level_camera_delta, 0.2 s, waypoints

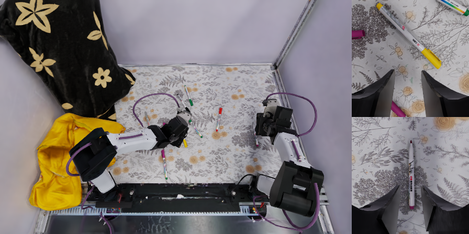R 379 889 449, 1 75 66, 100 -1 0, 29. L -9 914 416, 32 78 54, 85 2 -53, 35. Camera 972, -1 87 50, 100 2 0

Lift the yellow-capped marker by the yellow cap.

R500500500500500500499 L520482504507440497501
